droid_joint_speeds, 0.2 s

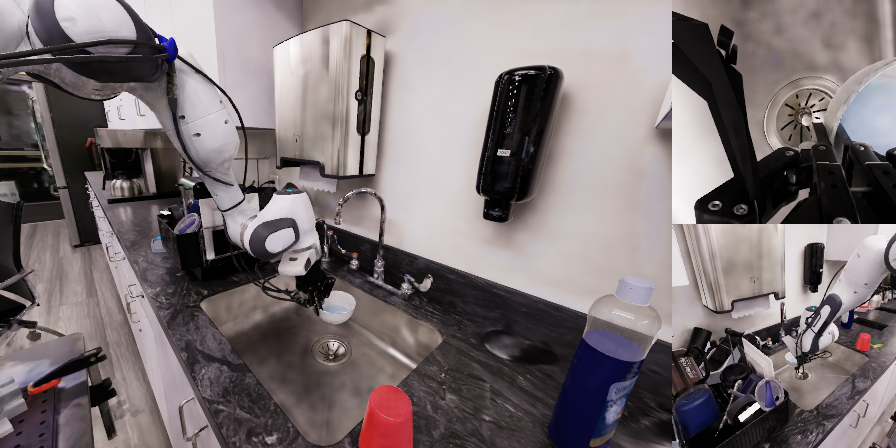R joints 7 44 -7 -111 5 168 100, 662 -9 -28, 23 -5 -97, 94 -24 23, 5. Camera 233 -516 420, 66 69 -29, 73 -68 4

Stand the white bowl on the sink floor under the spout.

[-0.22, 0.48, 0.29, 0.30, -0.18, 0.23, -0.41, 1.00]
